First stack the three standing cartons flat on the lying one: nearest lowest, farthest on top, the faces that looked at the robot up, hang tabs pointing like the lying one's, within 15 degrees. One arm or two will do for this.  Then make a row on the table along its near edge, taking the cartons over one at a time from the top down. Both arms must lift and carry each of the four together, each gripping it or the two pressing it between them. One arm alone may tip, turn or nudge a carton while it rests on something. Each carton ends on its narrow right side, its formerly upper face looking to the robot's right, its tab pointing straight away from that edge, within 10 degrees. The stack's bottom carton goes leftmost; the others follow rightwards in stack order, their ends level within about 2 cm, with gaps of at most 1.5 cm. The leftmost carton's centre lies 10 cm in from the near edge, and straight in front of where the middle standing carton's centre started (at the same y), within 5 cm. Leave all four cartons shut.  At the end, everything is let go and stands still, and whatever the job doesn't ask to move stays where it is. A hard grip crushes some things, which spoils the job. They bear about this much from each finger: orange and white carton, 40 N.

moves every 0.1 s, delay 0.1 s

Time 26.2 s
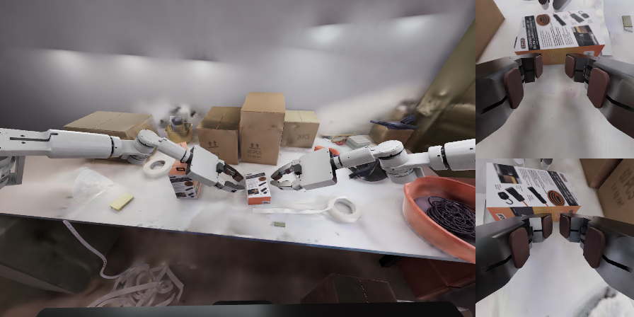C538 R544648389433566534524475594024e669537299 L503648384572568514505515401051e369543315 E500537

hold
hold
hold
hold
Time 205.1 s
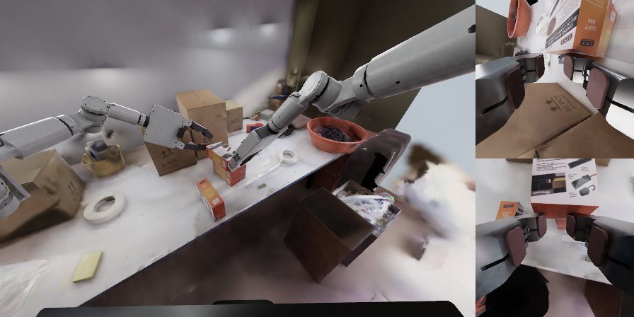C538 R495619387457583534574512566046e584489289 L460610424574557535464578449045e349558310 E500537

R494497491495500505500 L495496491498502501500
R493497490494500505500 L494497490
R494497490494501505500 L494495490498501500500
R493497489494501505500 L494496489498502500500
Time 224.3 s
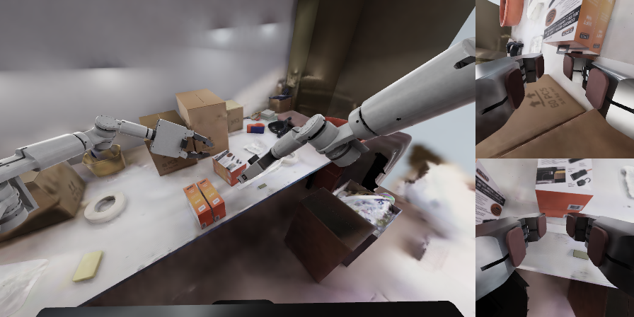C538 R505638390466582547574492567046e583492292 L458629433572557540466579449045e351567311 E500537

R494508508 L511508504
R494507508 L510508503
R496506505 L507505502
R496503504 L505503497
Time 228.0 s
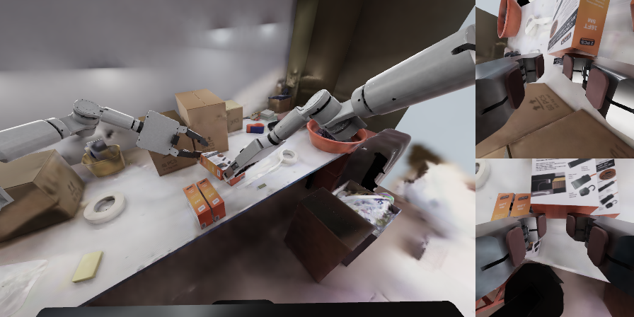C538 R489626379447581525571526566046e588492295 L454616416573561531462574445045e343557306 E500537

R496496495498501502500e508500502 L497495495
R496496495498500502500 L496496494499501500500
R493495492498500503500 L495495492
R493494490497501503500 L494493491499501500500
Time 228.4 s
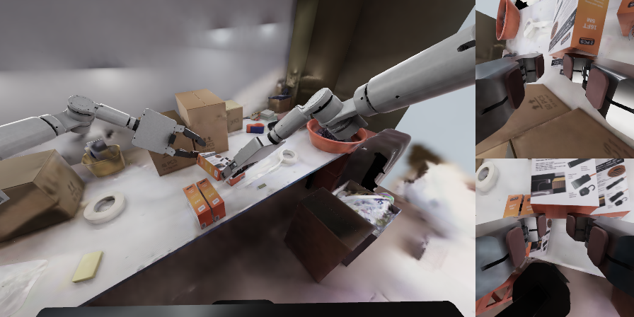C538 R487624375444580522570532564046e591492295 L452614413573562529460573444045e343555305 E500537

R493494489497501503500 L494494491498502501500
R493494490497501503500 L494494491
R493494490497501503500 L494494491499501500500
R492494490497500503500 L493494490498501500500
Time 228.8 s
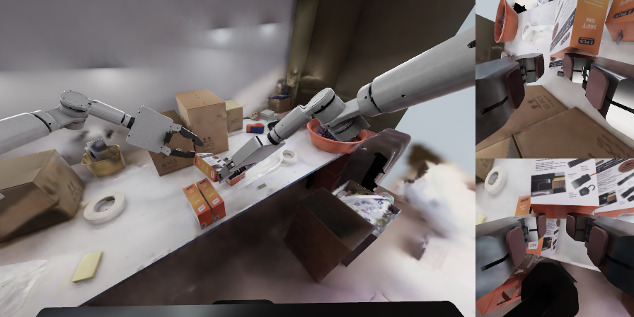C538 R484622371441578519569537562046e592491295 L450612409573563526459571443045e342553304 E500537

R495496494498500502500 L496495494
R496496494498501502500 L496495495499501501500
R493495491497501503500 L495495492
R492494491497501503500 L494494491499501501500
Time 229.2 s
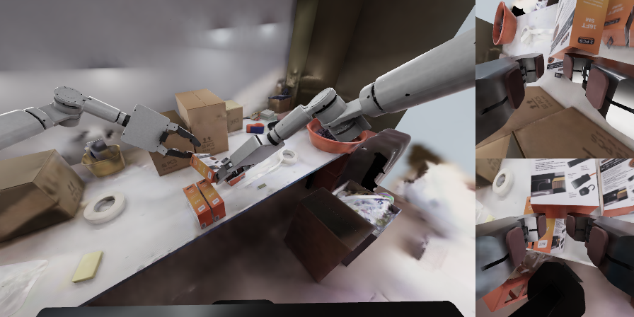C538 R481620367438577517568542560046e594491295 L448610406573564524457570443045e341552304 E500537

R493495490497501503500 L494494490498502501500
R493495490497501503500 L494494491
R493494490497501503500 L494494491499501500500
R493494491497501503500 L494494491498501500500
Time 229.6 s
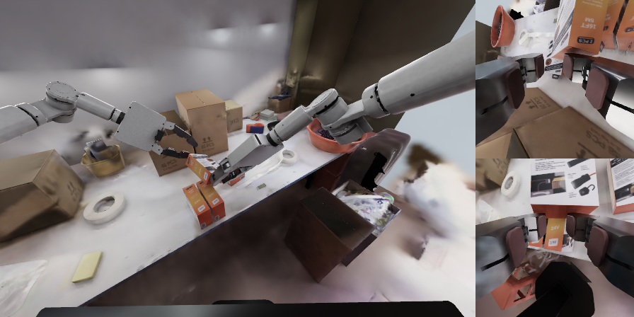C538 R478618362435575514567547558046e596491295 L445607402573566521455568442045e340550302 E500537

R494496493498500503500 L496496494
R494497492498500503500 L495496493499501501500
R493496490497501503500 L494495491
R492495490496501504500 L494494491499501501500
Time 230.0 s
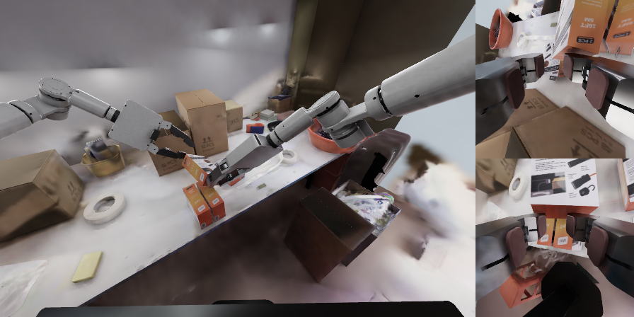C538 R475616359432572511565552556046e598491296 L443605398572566519454567441045e339548302 E500537

R492495490496501504500 L494495490
R493496490497501504500 L494495490499501500500
R493496490497501504500 L493495490498501500500
R492495490496501503500 L494495491498501501500
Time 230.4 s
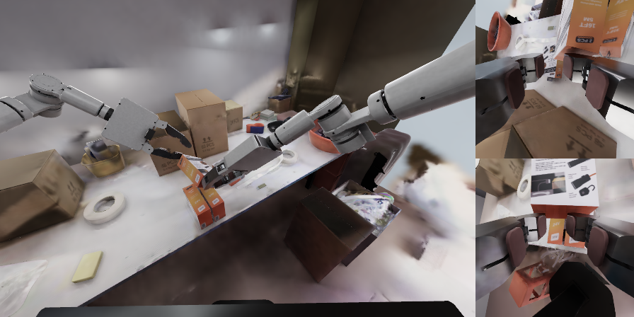C538 R472614354428569509562558553046e602492297 L440603394572567516452565441045e338547300 E500537

R493496491497500503500 L495496492
R494498492497500504500 L495497492499501501500
R493498491496501504500 L494497491
R492498490496501504500 L494497491499501500500
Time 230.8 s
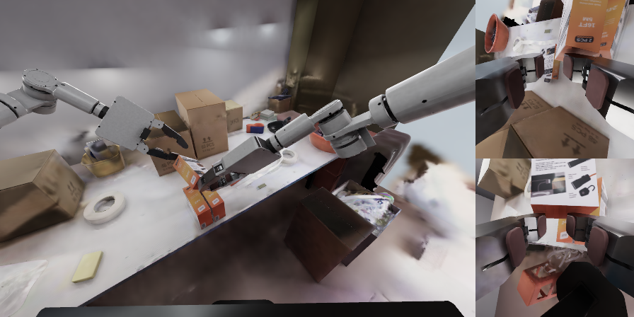C538 R469612350424565506559564550046e605494300 L438601390571569514451563441045e337546299 E500537

R492497489496501505500 L494496491
R492497489496501505500 L494496491499501501500
R493498491496501504500 L494497491
R493500491496501504500 L495498492499501500500
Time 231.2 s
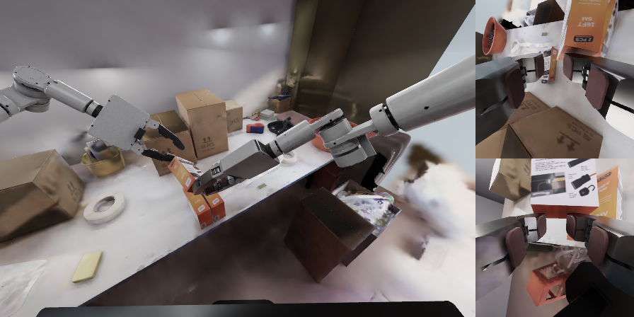C538 R465611345420560503555570545046e609498303 L435600386571569512449562440045e336545297 E500537

R492500490496501505500 L494499491
R492500489495501505500 L494499490499501500500
R492499489495501505500 L494498490
R493500492496501505500 L495499492499501501500
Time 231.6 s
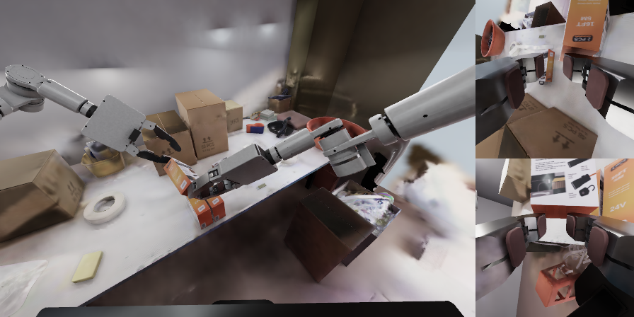C538 R462610340416555500550576541046e614504308 L433599382571570510448562441045e334545296 E500537

R493502491496501505500 L495500492
R493502490495501506500 L495502491
R492502489494501507500 L494502490499501500500
R492502490494501507500 L494502490
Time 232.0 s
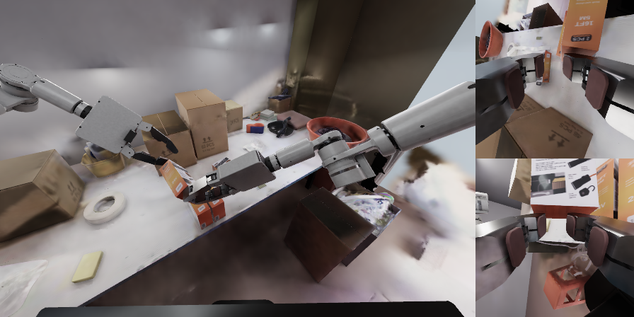C538 R458610336412548498544582536046e620513314 L430600379571570509447561441045e332545294 E500537

R494503491495501505500e506519509 L496501493
R494505492495501505500e503518508 L496503493500501500500
R493506491495501506500 L496505492
R493507490494502506500 L496506491
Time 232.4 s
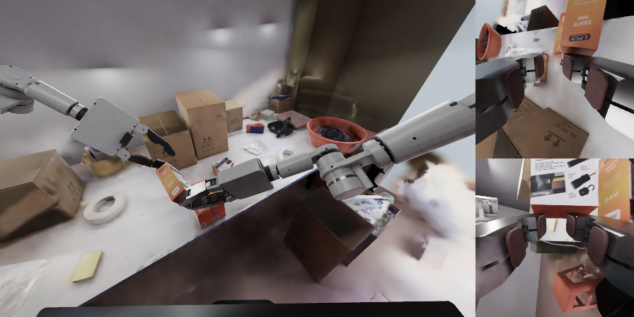C538 R456612332408540497537588530046e623523319 L429601376571570508446560441045e331546292 E500537

R493507490494502506500 L496505491500501500500
R495505493495501505500 L497504494
R496508493496501505500 L498506495
R496511494496501506500e492516507 L497509494500501499500
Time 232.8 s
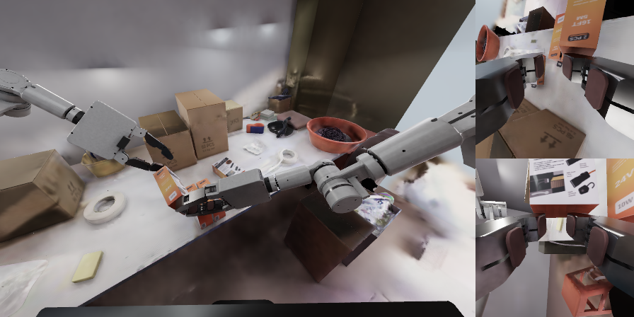C538 R453614329405532496530592523046e623532323 L427602373571571507445561442045e328547290 E500537

R495512493494501506500e491519508 L497511493
R496514493495501505500 L498511494
R497510495496501505500 L499508495
R498512496496501504500 L500509497501501500500
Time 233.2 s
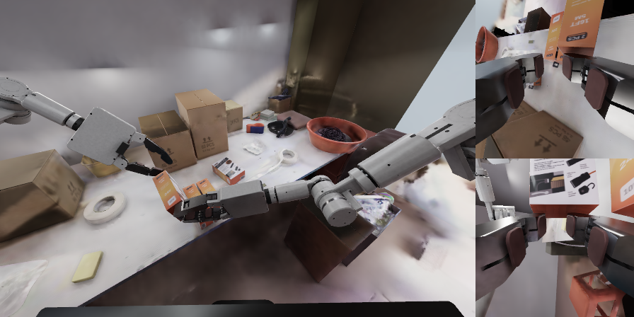C538 R451618326403523495522596517046e621540326 L426606371571570507445561443045e326550287 E500537

R499514497497501504500e494519505 L500512498
R499515498497501504500e493519504 L501514497501500499500
R499516498496501504500 L501514497
R500515498496501504500 L501514497501500499500
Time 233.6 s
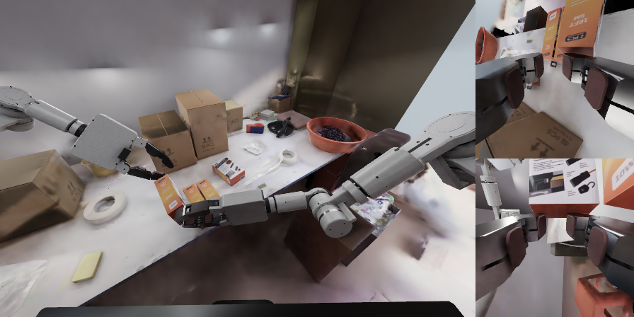C538 R450623325402517496516598513046e619549328 L426611370572569508445562444045e324552285 E500537

R500514498497501504500 L501514498
R499513498497501503500 L500511498
R500512499498501502500 L501510499501500499500
R502511501 L503510500
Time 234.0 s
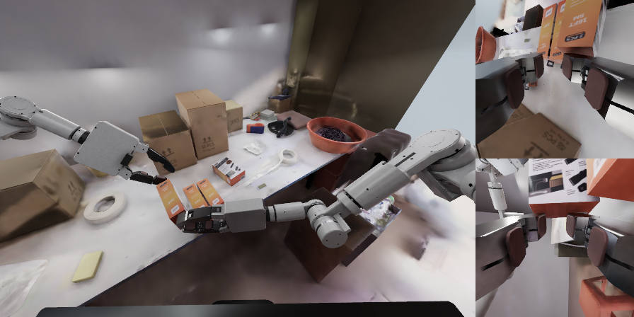C538 R450629324401512496511599509046e619559329 L427616369572569509446564445045e323555284 E500537

R502510501499501501500e495507501 L503510500e499500499
R502509502e495506501 L502509501
R502509501498500501500 L502508501
R501507501 L502507501501500499500
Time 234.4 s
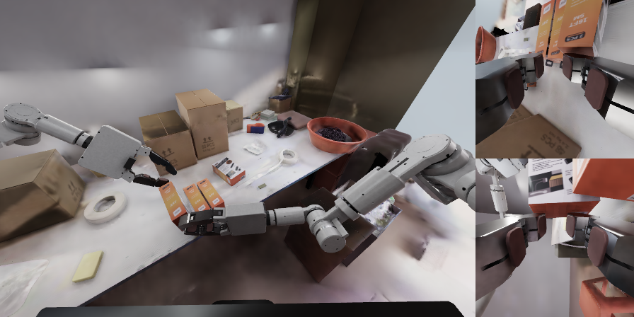C538 R451632324401510497510599508046e617563329 L428620370573568509446565446045e322556283 E500537

R501507501 L502507500
R501506501 L501506499
R501505502499501501500 L500505500
R501505501 L502504500
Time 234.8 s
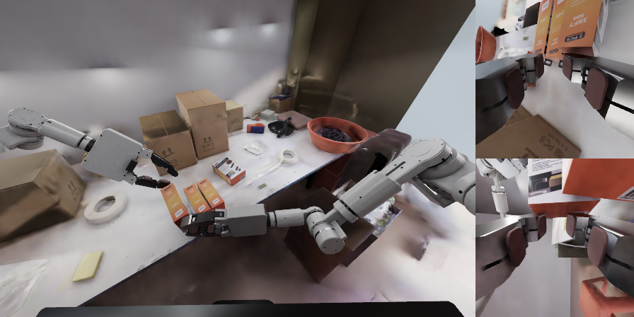C538 R452635325400509497509599507046e617565329 L428623370573568510447565446045e322557282 E500537

R501505501 L502504500
R501504501 L501504500501500500500
R501503501 L501504500
R501503501e495501501 L500503500
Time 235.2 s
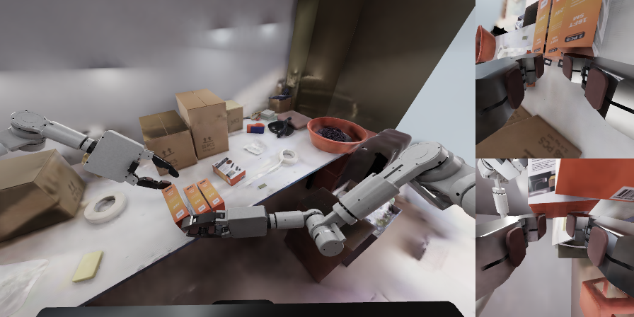C538 R452637325400509498509599506046e617568329 L429624371573568511447566447045e322558282 E500537

R501503501499500501500e494501501 L501503500
R500502500 L501503500
R500503500 L501503500
R501503501 L501503500
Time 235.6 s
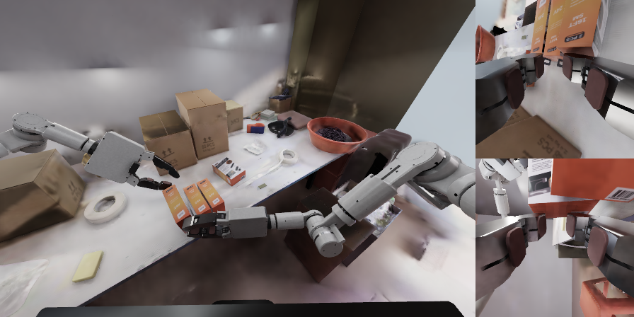C538 R452638325400508498508600506046e616568329 L429625371573568511447566447045e322558282 E500537

R501502501 L501502500500500499500
R500502501 L501502500
R500502501 L500503500
R501503501 L500503499
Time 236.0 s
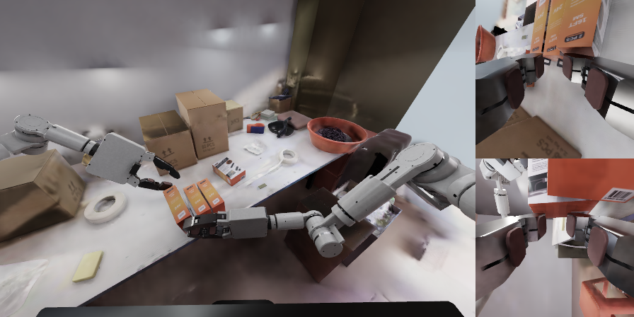C538 R453639325400508498508600506046e616569329 L429626371574567511447566447045e322559282 E500537

R501502501499500501500 L501503499
R500502500 L501502500
R500503500 L501502500
hold
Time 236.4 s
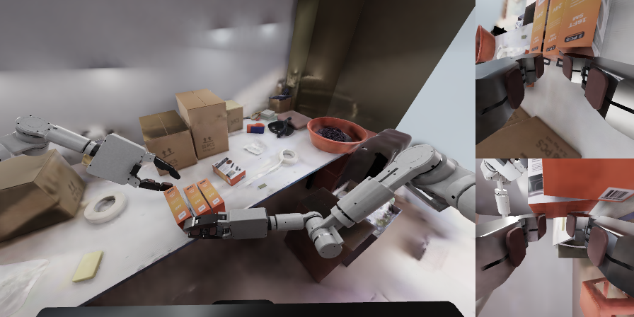C538 R453640325400507498507600505045e616570329 L429627371574567511447566447045e322559282 E500537

hold
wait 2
R502501501496501502500 L502506501
R503503502492501503500 L504511503
R502504502494501502500 L503509501
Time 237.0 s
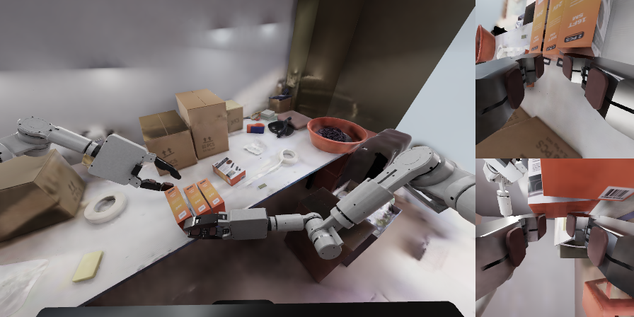C538 R453640325400505498505600501045e616572329 L430628372574567511447567447045e322560283 E500537

R502504502494501502500 L503509502
R503504502492500503500 L504511503
R502504502494500503500 L504510502
R501506501 L502508500
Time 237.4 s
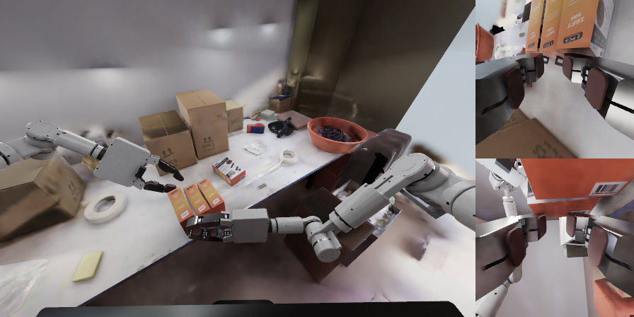C538 R454641326400501498501600491045e616577328 L431632373574567511447567447045e323561284 E500537

R500507500 L500507499
R500506501 L500507499
R500505501 L500506499
R502503497 L498503502
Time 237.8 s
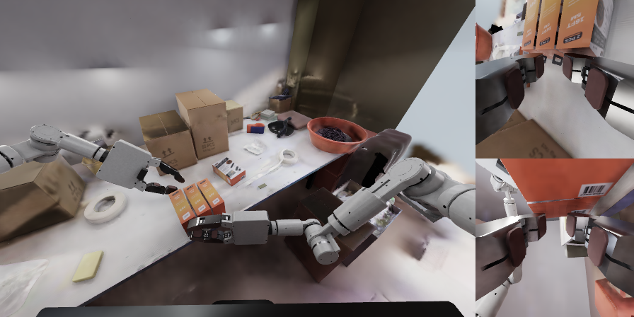C538 R454644326400501498501600490046e616580328 L431635373574567511447567447045e323562284 E500537

R504501494 L497501505
R504501494 L497501506
R502501497 L498501503
R502499497 L498500503
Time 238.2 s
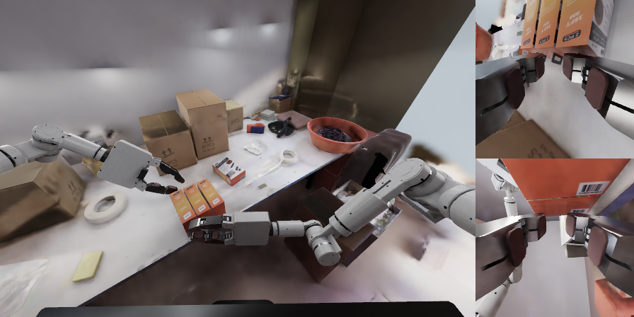C538 R455644326400501499501600490045e616580327 L431636374574567510447566447045e324562285 E500537

R503499496 L498499504
R503499496 L497499504
R502499497 L497499503
R501499498 L499499502
